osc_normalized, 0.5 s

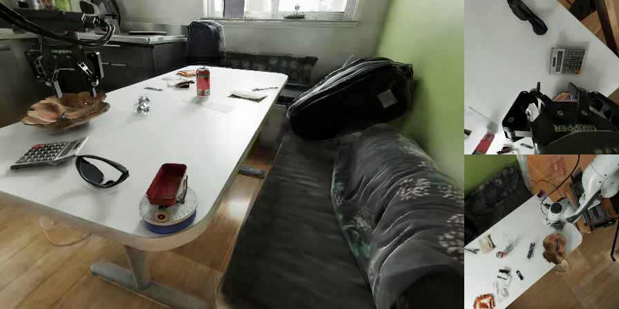R 434 140 145, -2 1 -100, -81 58 2, 72. Camera 263 -508 317, 66 55 -51, 65 -76 3

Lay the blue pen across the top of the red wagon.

[-0.009, 0.348, 0.000, 0.002, 0.000, 0.062, -0.63]
